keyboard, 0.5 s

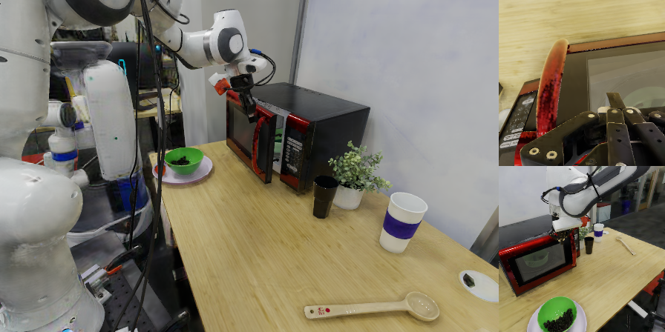R 10 340 916, 22 97 6, -31 1 95, 0. Camera 596, 1 50 86, 100 -1 0

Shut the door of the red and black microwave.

> d15 w8 q2 x1
